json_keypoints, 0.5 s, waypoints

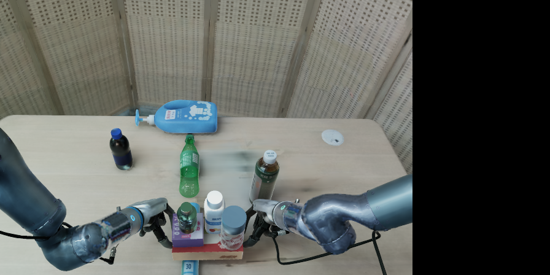R 335 -123 91, -26 81 -52, 90 1 -44, 38, tips -41 90 115, -60 124 132, -60 81 85, -71 68 75, -75 71 47. L 338 50 85, -34 -59 -73, 92 -4 -39, 41, tips -11 89 122, 4 125 139, 8 93 80, 28 73 79, 49 83 86. Camera -12 -20 827, 67 -1 -74, 1 -100 2
{"right": {"points": [366.6, -220.7, 153.2, 309.1, -123.2, 103.9, 361.3, -122.8, 78.2], "thumb": [-41.2, 89.7, 114.7], "index": [-60.1, 124.3, 132.4], "middle": [-59.8, 81.1, 84.9], "ring": [-70.6, 68.2, 75.4], "little": [-74.7, 71.2, 46.7]}, "left": {"points": [378.0, 121.7, 172.3, 365.7, 49.2, 72.7, 309.8, 51.7, 96.3], "thumb": [-10.8, 89.0, 121.6], "index": [3.8, 125.3, 138.8], "middle": [7.7, 93.0, 79.5], "ring": [27.7, 73.0, 79.1], "little": [49.5, 83.3, 85.5]}}

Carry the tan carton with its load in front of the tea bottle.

{"right": {"points": [380.8, -358.8, 133.0, 315.4, -263.9, 89.1, 366.1, -258.2, 63.1], "index": [-60.1, 124.4, 132.4]}, "left": {"points": [373.8, -46.5, 161.1, 364.4, -122.8, 64.4, 309.8, -121.5, 86.7], "thumb": [-10.8, 88.9, 121.7], "index": [3.8, 125.5, 138.8]}}
